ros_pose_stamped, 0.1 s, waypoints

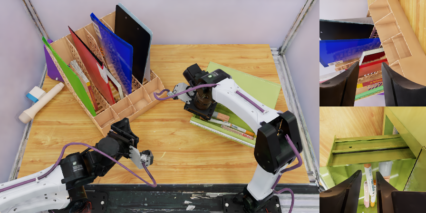R 302 -153 126, 18 4 -98, 91 -40 15, 24. L 219 129 194, 80 -49 -35, -35 10 -93, 35. Camera -167 7 972, 51 1 -86, 2 -100 -1
right_pose: {position: {x: 0.3018, y: -0.1529, z: 0.1255}, orientation: {x: 0.832, y: 0.548, z: 0.087, w: 0.032}}
right_gripper: {position: 0.0237}
left_pose: {position: {x: 0.2189, y: 0.1294, z: 0.1937}, orientation: {x: -0.438, y: 0.696, z: -0.509, w: 0.253}}
left_gripper: {position: 0.0345}

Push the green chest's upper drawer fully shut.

right_pose: {position: {x: 0.3006, y: -0.1529, z: 0.1301}, orientation: {x: 0.832, y: 0.547, z: 0.084, w: 0.036}}
right_gripper: {position: 0.0232}
left_pose: {position: {x: 0.2190, y: 0.1294, z: 0.1939}, orientation: {x: -0.441, y: 0.696, z: -0.508, w: 0.249}}
left_gripper: {position: 0.0342}
